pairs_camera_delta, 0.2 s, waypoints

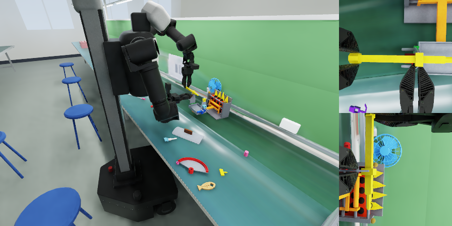R 169 -138 1212, 92 -21 34, 40 44 -80, 3. L 140 -216 1291, -1 88 48, -92 19 -36, 18. Camera 647, 0 -86 -51

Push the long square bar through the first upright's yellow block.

R: rotation rx=+0.1 ry=+0.0 rz=+0.0 grip=-3 | L: position x=+4 y=+4 z=-6 rotation rx=+0.0 ry=+0.1 rz=+0.0 grip=-15
